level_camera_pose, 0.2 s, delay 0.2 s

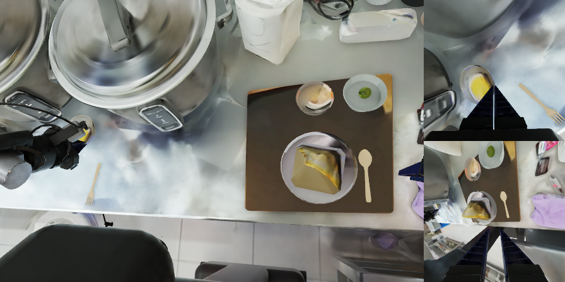R 224 660 105, -46 86 21, 82 50 -26, 26. L -585 796 254, 11 91 41, 49 31 -81, 5. Camera 851, -22 93 28, 97 23 0
R556665276454586521582550474026 L354699313511591541549531419005

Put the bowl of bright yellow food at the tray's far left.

L357697308511591541549531419000
